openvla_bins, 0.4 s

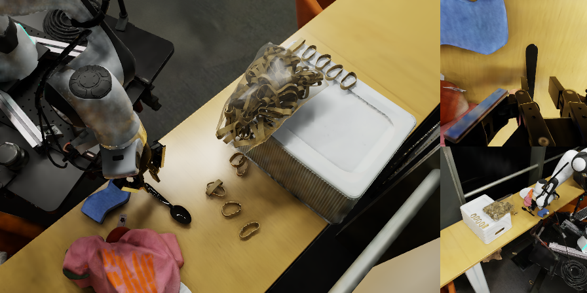R -166 85 901, 13 55 82, 65 -67 35, 30. Camera 900, 1 -45 -89

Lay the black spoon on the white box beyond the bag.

129 129 130 127 127 129 85
